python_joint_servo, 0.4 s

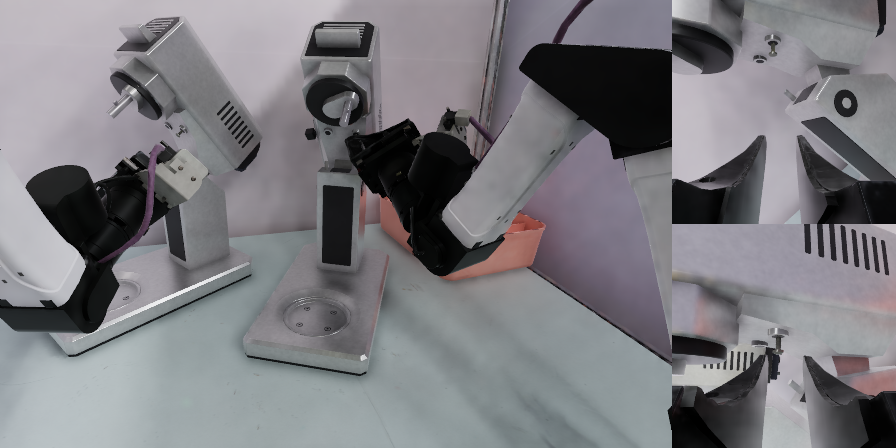R joints 20 115 53 85 18 45, 517 -160 256, 93 -1 36, 28 -62 -73, 26. L joints -17 121 54 87 7 50, 531 153 223, 86 -39 33, -2 -67 -74, 20. Camera -114 55 399, 89 -25 -38, -27 -96 2
right.servo_j([0.341, 2.015, 0.928, 1.481, 0.319, 0.783])
right.gripper.move(0.026)
left.servo_j([-0.294, 2.119, 0.949, 1.519, 0.130, 0.873])
left.gripper.move(0.020)

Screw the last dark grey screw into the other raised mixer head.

right.servo_j([0.419, 1.881, 0.992, 1.165, 0.532, 0.483])
right.gripper.move(0.027)
